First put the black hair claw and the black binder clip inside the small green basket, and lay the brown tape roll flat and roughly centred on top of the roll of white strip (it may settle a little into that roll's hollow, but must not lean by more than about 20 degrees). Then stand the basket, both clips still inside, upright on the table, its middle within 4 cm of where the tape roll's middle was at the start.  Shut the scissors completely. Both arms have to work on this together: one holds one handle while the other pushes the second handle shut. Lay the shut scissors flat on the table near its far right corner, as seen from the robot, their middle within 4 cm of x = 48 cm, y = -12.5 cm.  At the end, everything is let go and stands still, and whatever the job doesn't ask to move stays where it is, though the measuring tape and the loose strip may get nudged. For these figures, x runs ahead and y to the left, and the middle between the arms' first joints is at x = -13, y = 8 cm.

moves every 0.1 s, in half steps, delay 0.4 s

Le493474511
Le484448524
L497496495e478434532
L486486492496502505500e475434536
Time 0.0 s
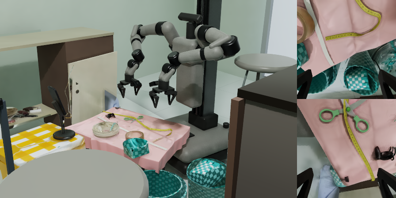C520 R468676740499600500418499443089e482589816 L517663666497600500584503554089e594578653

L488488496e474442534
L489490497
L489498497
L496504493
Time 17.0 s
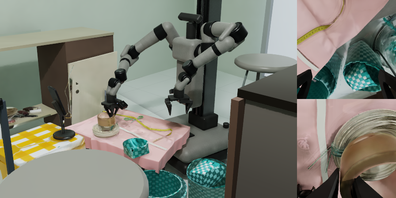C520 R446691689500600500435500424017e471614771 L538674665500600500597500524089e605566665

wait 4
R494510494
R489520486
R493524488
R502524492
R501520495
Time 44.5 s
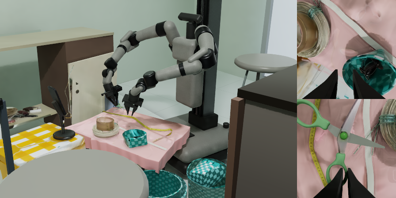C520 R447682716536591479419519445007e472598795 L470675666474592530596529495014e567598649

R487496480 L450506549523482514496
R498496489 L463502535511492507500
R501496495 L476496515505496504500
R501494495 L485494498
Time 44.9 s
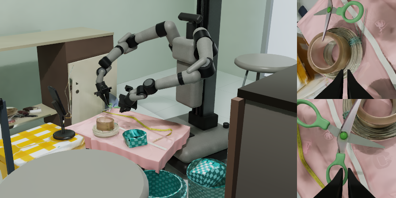C520 R436680710532591473409522466007e471600789 L457677679448573545585543529005e565608649

R501494495 L493496493
R500496496 L494496494499496503504
L494496494
L494496494
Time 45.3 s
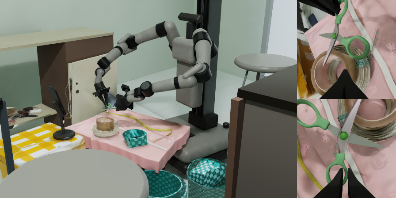C520 R436680709533590473409523467007e470600787 L453677685445569548584544533000e563613650

L498498497
L496496498
hold
hold
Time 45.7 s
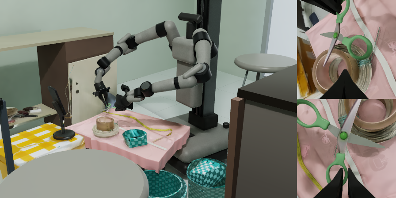C520 R436680708533590472409523467007e470600787 L452677685444569547583544534000e563613650

hold
hold
L483518510
L467536523
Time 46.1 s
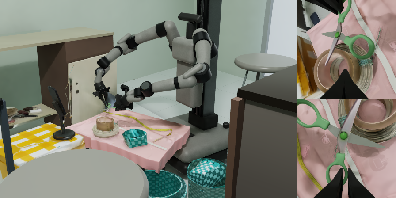C520 R436680708533590472409523467007e470600787 L452677684444568546582545535000e562614651

L483526534
L509504537
L523490533
L528492534
L525494541
L519494542
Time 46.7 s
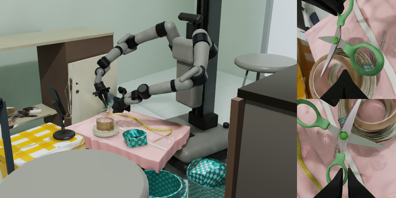C520 R436680708533590472409523467007e470600787 L449680689443568547582545535000e559617652

L508496540
L500498542
L491502543
L485500549
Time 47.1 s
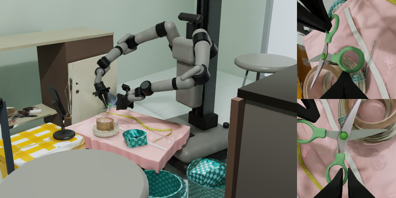C520 R436680708533590472409523467007e470600787 L453679697443568546582545535000e560616652

L483502538
L487504529
L492510514
L496510509
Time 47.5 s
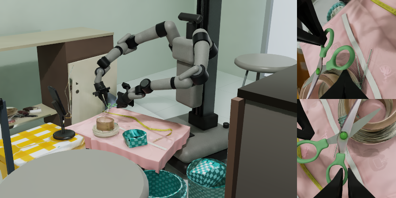C520 R436680708533590472409523467007e470600787 L451678703443568546582545536000e558616653

L498508508
R503498498 L500506507
R505498497 L500506504
R505498497 L500506504
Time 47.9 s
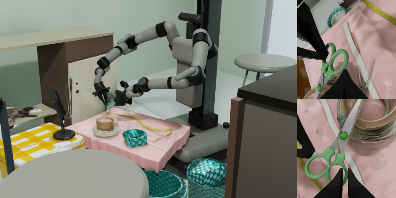C520 R435680709532591473408523467007e470600787 L449678707443568547582545536000e555618654

R505498497 L500506504
R507500496 L500506504
R507500496 L502506503
R507498496 L504504502
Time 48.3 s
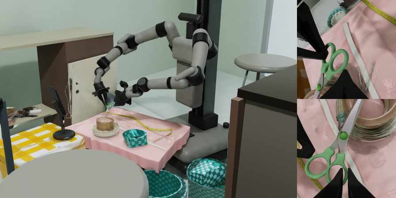C520 R435680709532591473408523468007e470600787 L449679707443568546582545536000e555618655

R507498496 L502504503
R507500496
R507500496
R507500496
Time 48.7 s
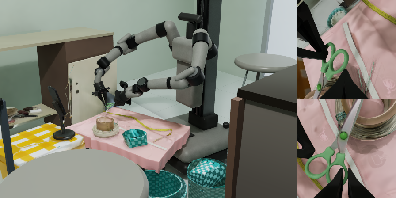C520 R435681709532591473408523468007e470600787 L449679707443568546582545535000e555618654

R507500496
R506498494
R507500496
R507500496 L517496494500500500514
R507500496 L534490486500500500506
R487500498500512504500 L554478469500500500510
R459502509503528512500 L562468460
R422522522507552519500 L560466456500500500522
R405542525507566524500 L553470463500500500518
R399572534510572524500 L540478478502500499519
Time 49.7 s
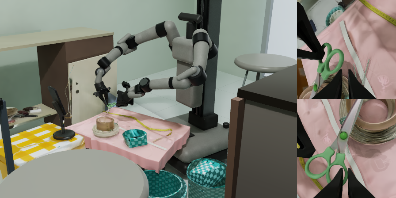C520 R437680707532590471407523470007e470601787 L456678704444569546583544535008e561614652

R405584532510570520500 L528482485502500499510
R414578529508558516500 L513488494501500502506
R423570528508546514500 L505490504
R438560526508530509500 L503494505
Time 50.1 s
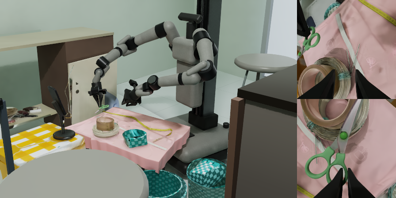C520 R422685708507593465401510507007e470606785 L465674698444569545583544535030e569609649

R446550526507520507500 L503494505
R462538523506510506500 L502494503
R479532520505504504500 L500494504
R490532518 L499494503
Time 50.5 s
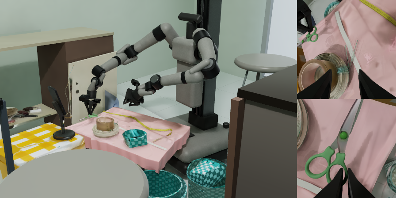C520 R407699711489594469408502539007e470616777 L466673697444569545582544536035e572607648

R488532519505504504500 L501496502
R487528524505504504500
R487526524505502504500
R484520524507502503500
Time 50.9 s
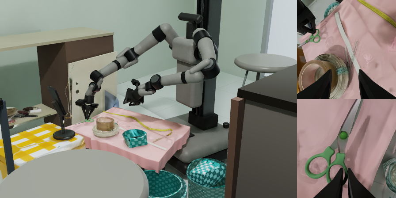C520 R405704710487594469409501541007e471619772 L466672697443569545582544535035e572607648

R487516524507504503500
R488508519505502504517
R486504520505502504517
R486504523505504504513
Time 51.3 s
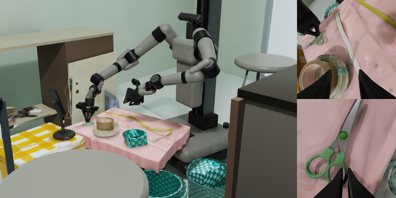C520 R405708711487594469409501541007e472621771 L467672697443569546582544535035e572607648

R486504523505504504500
R484504524505504504500
R489504521
R493504516
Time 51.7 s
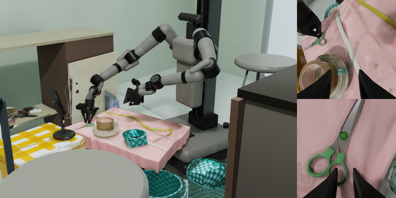C520 R405708711487594469409501541022e472621770 L467672697443569546582544535035e572606648

R495502508
R497502507
R498500504
hold
